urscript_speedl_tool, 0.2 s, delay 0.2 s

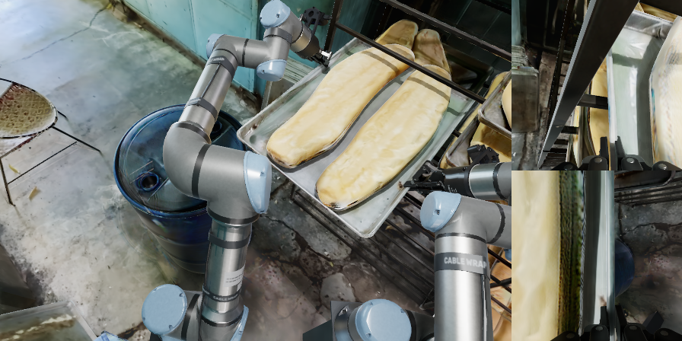R 410 708 387, -41 82 39, 60 57 -57, 10. L 241 709 860, 62 73 28, 68 -33 -65, 8. Camera 1063, 1 85 52, 100 -1 0

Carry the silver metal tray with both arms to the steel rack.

speedl(in_tool([0.000, -0.002, 0.000, 0.00, 0.00, 0.00]), a=5) # right
rq_move(255) # right
speedl(in_tool([0.001, 0.000, -0.002, 0.00, 0.00, 0.00]), a=5) # left
rq_move(245) # left
